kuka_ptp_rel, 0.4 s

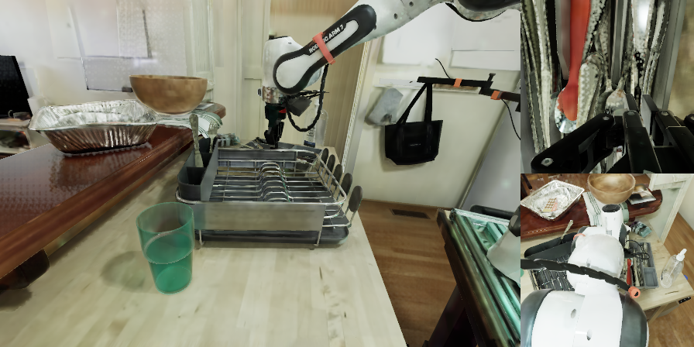R joints -12 33 1 -93 -8 129 -7, 677 -157 87, 0 -11 -99, -1 99 -11, 9. Camera 397 638 374, 35 -84 -42, -92 -40 4

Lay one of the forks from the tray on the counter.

PTP_REL {A1 0.03, A2 -0.11, A3 0.00, A4 -0.08, A5 -0.01, A6 -0.01, A7 0.04}
GRIP(0.0)
